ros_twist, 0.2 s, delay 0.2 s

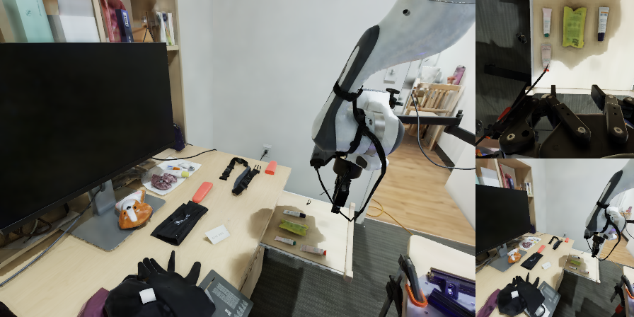R 336 -284 99, 2 -2 -100, 22 -97 2, 60. Camera 267 386 550, 48 -74 -46, -82 -57 5

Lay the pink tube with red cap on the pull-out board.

twist: {linear: {x: 0.000, y: 0.003, z: 0.001}, angular: {x: 0.01, y: 0.02, z: -0.03}}
gripper: {position: 0.060}
